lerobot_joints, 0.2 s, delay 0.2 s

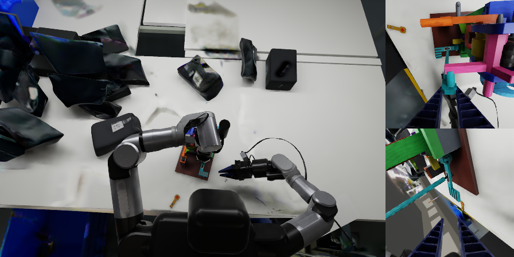R joints -42 -66 63 -83 24 -58 90, 306 -106 101, 0 92 -40, -43 -36 -83, 24. L joints -115 41 -72 -88 109 91 -62, 348 -17 301, 4 -1 -100, 96 -27 4, 23. Camera 55 48 1298, 38 0 -93, 4 -100 2
{"right_j1.pos": -41.8, "right_j2.pos": -66.1, "right_j3.pos": 63.3, "right_j4.pos": -83.4, "right_j5.pos": 24.4, "right_j6.pos": -57.6, "right_j7.pos": 90.4, "right_grip.pos": 24, "left_j1.pos": -114.8, "left_j2.pos": 40.5, "left_j3.pos": -71.9, "left_j4.pos": -88.1, "left_j5.pos": 108.9, "left_j6.pos": 91.2, "left_j7.pos": -62.1, "left_grip.pos": 22}

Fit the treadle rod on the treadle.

{"right_j1.pos": -41.8, "right_j2.pos": -66.1, "right_j3.pos": 63.3, "right_j4.pos": -83.4, "right_j5.pos": 24.4, "right_j6.pos": -57.6, "right_j7.pos": 90.4, "right_grip.pos": 24, "left_j1.pos": -114.8, "left_j2.pos": 40.5, "left_j3.pos": -71.9, "left_j4.pos": -88.2, "left_j5.pos": 108.9, "left_j6.pos": 91.2, "left_j7.pos": -62.1, "left_grip.pos": 37}
